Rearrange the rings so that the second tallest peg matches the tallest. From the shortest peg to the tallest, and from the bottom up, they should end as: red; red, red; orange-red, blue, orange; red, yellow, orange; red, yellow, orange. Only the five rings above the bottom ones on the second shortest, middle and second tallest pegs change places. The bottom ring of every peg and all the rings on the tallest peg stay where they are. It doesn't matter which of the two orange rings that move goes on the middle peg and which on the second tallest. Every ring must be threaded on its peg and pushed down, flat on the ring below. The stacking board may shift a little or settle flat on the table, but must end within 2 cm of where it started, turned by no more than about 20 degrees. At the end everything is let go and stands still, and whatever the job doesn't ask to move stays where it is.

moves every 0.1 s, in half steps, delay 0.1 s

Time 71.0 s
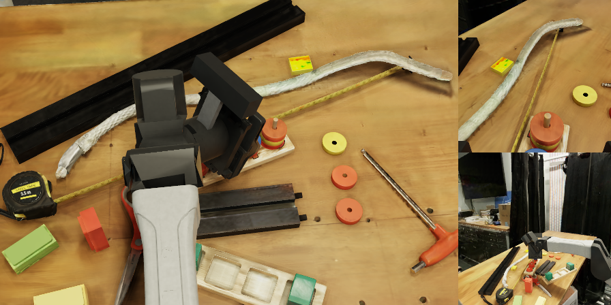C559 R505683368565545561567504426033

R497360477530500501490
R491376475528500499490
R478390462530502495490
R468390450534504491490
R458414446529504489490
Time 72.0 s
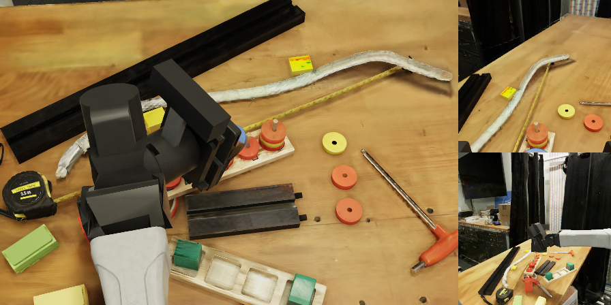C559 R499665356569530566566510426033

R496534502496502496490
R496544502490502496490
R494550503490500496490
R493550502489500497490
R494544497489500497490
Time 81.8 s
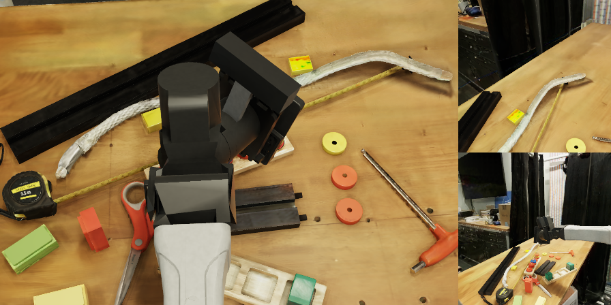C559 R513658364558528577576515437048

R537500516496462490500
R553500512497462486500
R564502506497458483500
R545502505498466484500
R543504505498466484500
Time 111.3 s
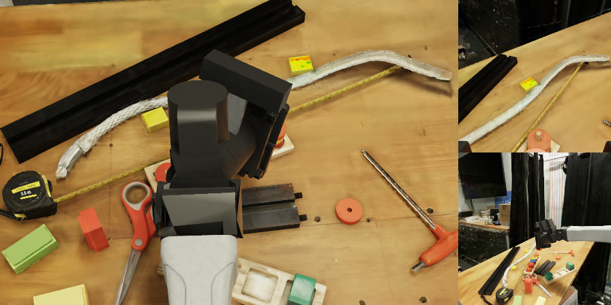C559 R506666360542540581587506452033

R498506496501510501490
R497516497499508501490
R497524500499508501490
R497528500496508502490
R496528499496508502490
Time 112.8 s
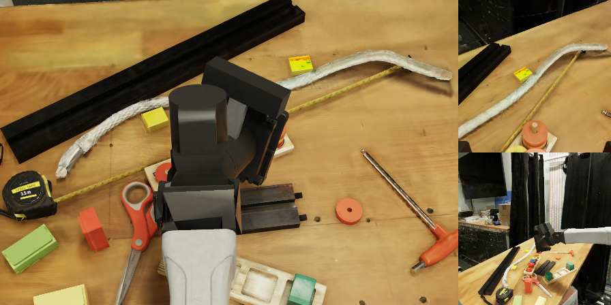C559 R507672361544544578586503449033

R494504497
R497506497
R500506497
R501504499
hold
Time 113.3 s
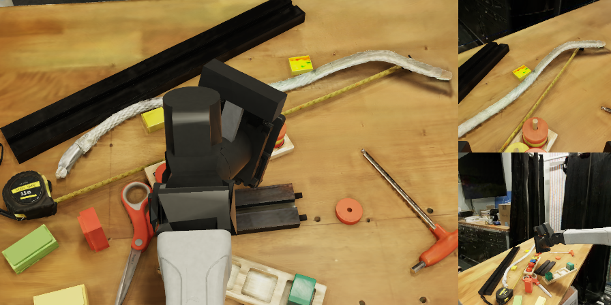C559 R506673360546544577585504448033

R501494501
R500496500
R500496500
R501496501
R501494501
R501494501
R492476528510498498490
R483458556520496497490
R483470556517498497490
R485488544511498497490
R492508523
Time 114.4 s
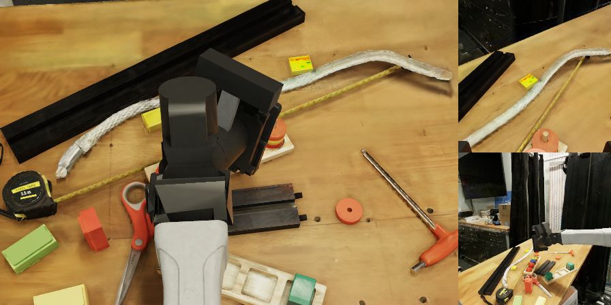C559 R505672365545540579585506448033

R499512516500498497490
R500510514
R500514514500500497490
R500518514497500497490
R500522514
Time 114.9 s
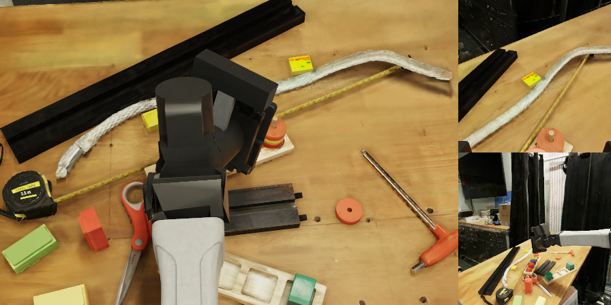C559 R504674366545541579585505448033

R500516511
R500504511
R499496510
R500496508
R500496508
R500496508
R499496510
R500496508
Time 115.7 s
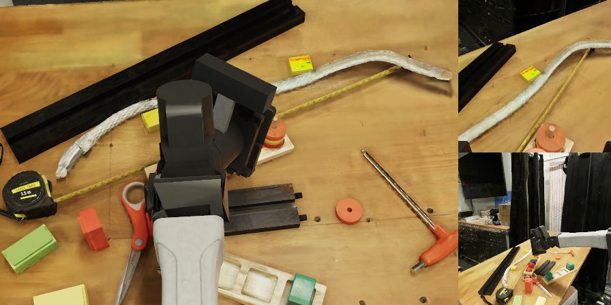C559 R504677366546542578585504448033

R499494507
R499490504
R499488504
R499492504
R499496501
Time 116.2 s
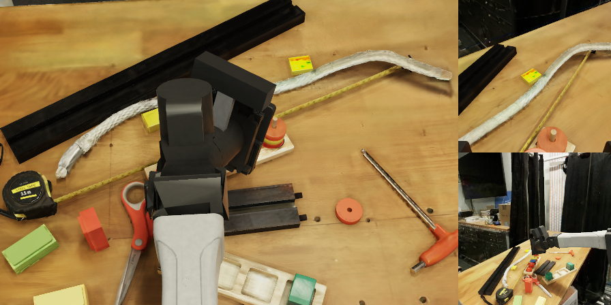C559 R504676367546541579585504448033

hold
R499506499
R500506497
R500506497
R500506497
R500504497
R501506499
R500504497
R501504499
R500512500
R500520503
R500528503494500500490
R499534504493500499490
R500536503493500499490
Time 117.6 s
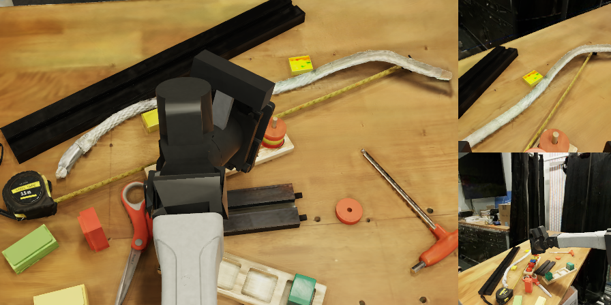C559 R504677368546541579586504448033

R501528501494500500490
R500520500
R500516503
R500520506497500500490
R499516504
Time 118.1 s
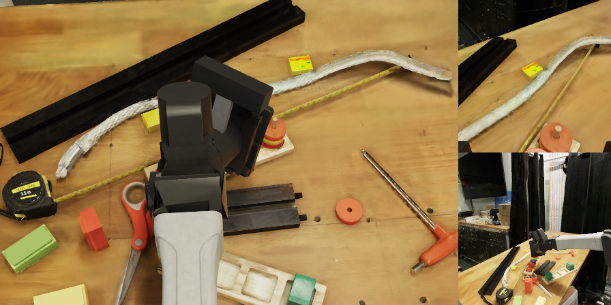C559 R504681369546543578586502448033

R500508503
hold
hold
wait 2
R500498500500500500517
R500500500500500500517
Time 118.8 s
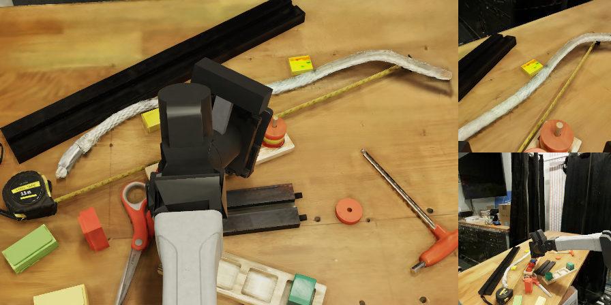C559 R504683369546543577585502448034

R499500499499500501513
hold
hold
R498502496
R498504496
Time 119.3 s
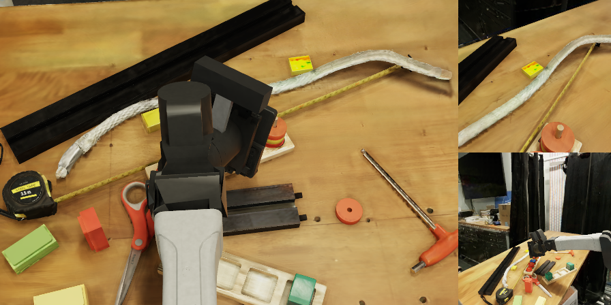C559 R504682369546543578585502448049

R500460492507500501500
R500414486516500501500
R501384482521500501500
R502356474528500502500
R523342467533498501500
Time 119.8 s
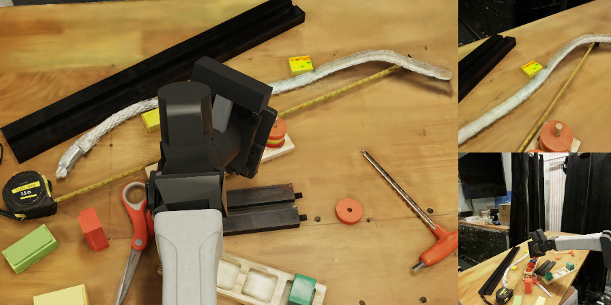C559 R504681369546543578585502448049

R542344460534496499500
R563382452530492498500
R581420453524490495500
R583448457518490495500
R573460453515486493500
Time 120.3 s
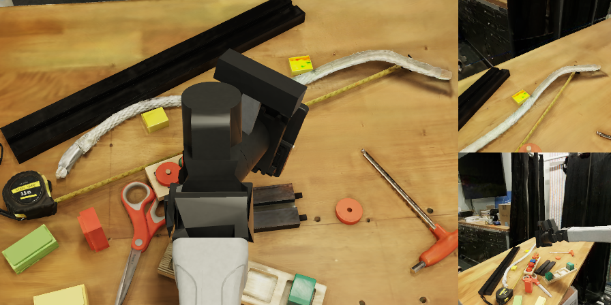C559 R514665361546534582586507449049

R558458448515484493500
R553452440517482491500
R532436461520484491500
R533436457521484490500
R534446450520484488500
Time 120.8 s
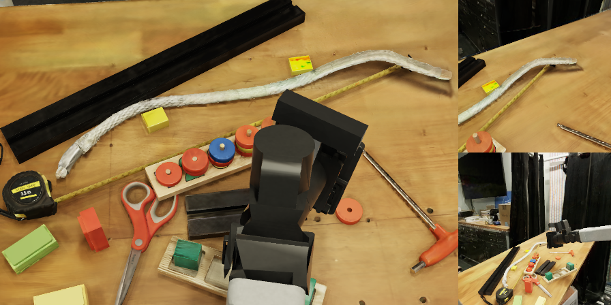C559 R527669351543536583588505452049

R537460438515484490500
R541476440513486490500
R540486447513486490500
R523510467507486493500
R510522487503488494500
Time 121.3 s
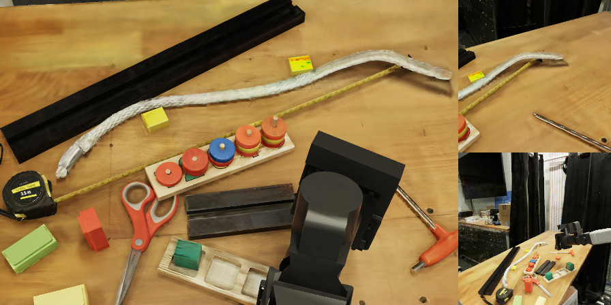C559 R535673340540536584590502456049

R501514501504490496500
R500518503501492499500
R499532499497494500500
R498544496493494502500
R498546493490496502500
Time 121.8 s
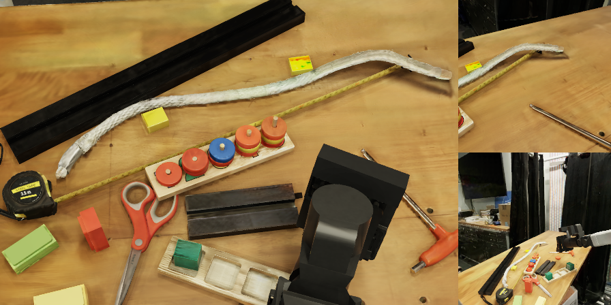C559 R536677339538538585591501459049

R500542492490496502500
R498538490492496503500
R500538489490496502500
R498540487489496503500
R497542486489496503500
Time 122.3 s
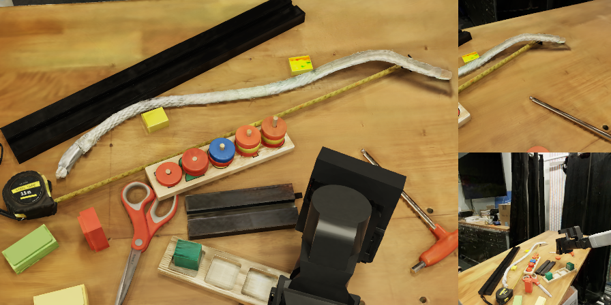C559 R536681340537541583591501459049

R498538484489496503500
R498532484492496503500
R498526487493496502500
R497524489493496502500
R497524489493496502500
